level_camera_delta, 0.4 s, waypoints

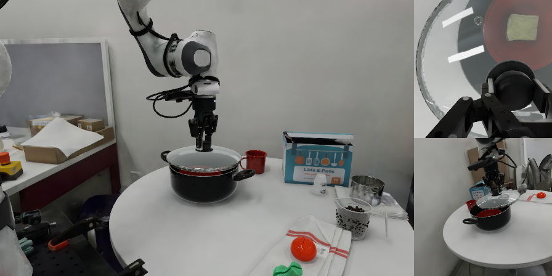R -9 253 842, -1 100 -2, 56 2 83, 46. Camera 440, 0 26 96, 100 0 0

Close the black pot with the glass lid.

R500504548503501500460
